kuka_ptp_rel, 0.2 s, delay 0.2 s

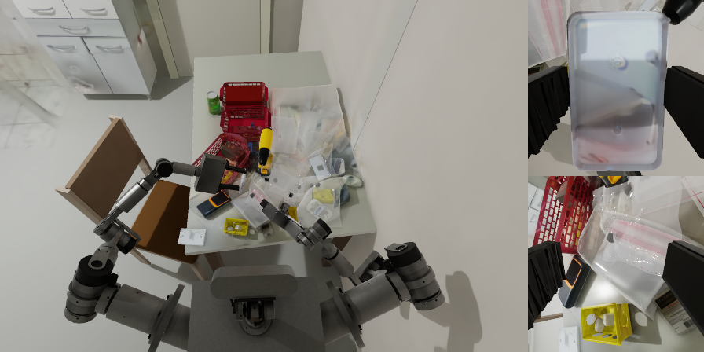R joints 121 -101 -108 -112 -5 84 78, 384 -68 138, 71 32 -62, -25 -71 -66, 71. L joints 38 75 -63 -76 -89 57 -76, 480 54 206, 4 -89 -45, 55 -36 76, 67. Camera -148 -11 1242, 53 -3 -85, -4 -100 1

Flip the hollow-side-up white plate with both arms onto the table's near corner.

R: PTP_REL {A1 -1.26, A2 0.16, A3 1.23, A4 0.36, A5 3.74, A6 -7.31, A7 10.64}
R: GRIP(71.6)
L: GRIP(25.9)
